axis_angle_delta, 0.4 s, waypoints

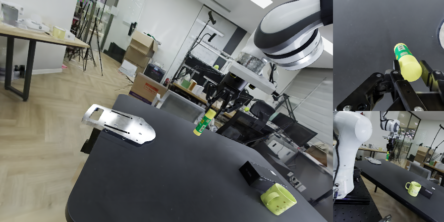R 514 348 214, 1 0 -100, 3 100 0, 31. Camera 2 487 318, 94 2 -35, 20 -86 48

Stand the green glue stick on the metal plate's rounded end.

position: -0.6 17.0 -3.5; rotation: -0.12 0.96 -0.25 0.5; gripper: 0.0
